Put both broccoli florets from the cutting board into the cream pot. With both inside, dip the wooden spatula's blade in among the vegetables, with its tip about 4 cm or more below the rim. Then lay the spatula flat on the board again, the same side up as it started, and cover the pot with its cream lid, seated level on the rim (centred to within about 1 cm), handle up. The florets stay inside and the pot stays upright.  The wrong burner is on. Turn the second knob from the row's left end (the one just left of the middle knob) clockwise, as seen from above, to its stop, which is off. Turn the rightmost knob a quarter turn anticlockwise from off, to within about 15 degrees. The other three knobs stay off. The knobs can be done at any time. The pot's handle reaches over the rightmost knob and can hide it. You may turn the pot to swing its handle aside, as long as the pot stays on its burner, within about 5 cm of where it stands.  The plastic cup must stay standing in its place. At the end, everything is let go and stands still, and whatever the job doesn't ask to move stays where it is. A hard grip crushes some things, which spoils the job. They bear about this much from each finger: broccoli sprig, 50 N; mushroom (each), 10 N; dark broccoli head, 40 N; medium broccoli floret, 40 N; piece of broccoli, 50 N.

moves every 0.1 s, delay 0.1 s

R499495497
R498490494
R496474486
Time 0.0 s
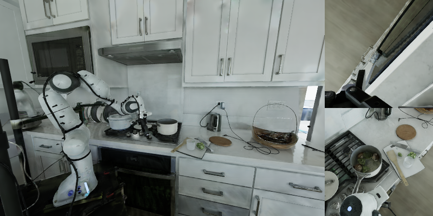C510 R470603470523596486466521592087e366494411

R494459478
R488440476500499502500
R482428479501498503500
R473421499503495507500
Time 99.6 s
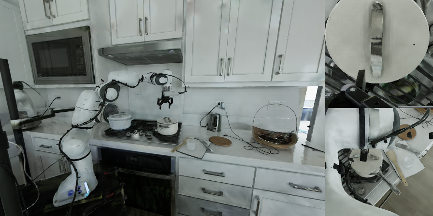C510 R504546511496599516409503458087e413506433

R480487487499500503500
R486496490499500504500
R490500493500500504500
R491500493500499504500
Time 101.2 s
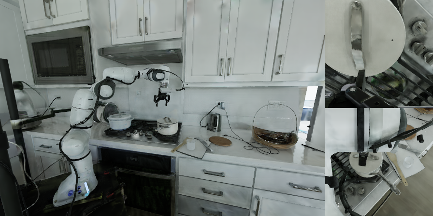C510 R499544508492599515409500458087e409503431

hold
hold
hold
hold
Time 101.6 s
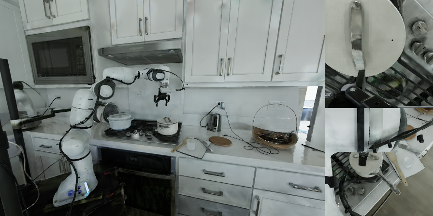C510 R499544508492599515409500458087e409503431

hold
hold
hold
hold
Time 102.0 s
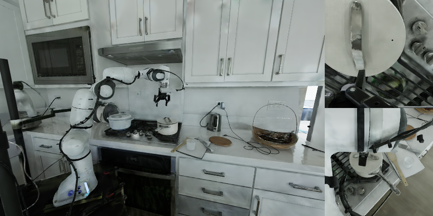C510 R499544508492599515409500458087e409503431

hold
hold
hold
hold
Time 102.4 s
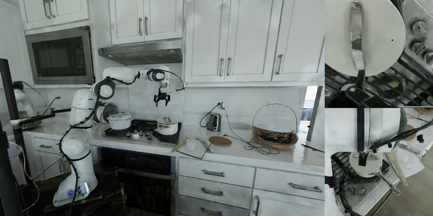C510 R499544508492599515409500458087e409503431

done
